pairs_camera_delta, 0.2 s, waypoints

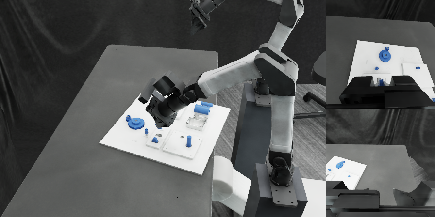R 130 -341 1440, -74 50 44, 10 -57 81, 74. L -10 58 1182, -55 34 76, 37 -72 59, 10. Camera 829, 0 -80 -61

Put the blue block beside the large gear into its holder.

R: position x=+0 y=+0 z=+0 rotation rx=-0.1 ry=+0.0 rz=+0.0 | L: position x=-1 y=+4 z=+5 rotation rx=+1.0 ry=+1.0 rz=+1.4 grip=-10
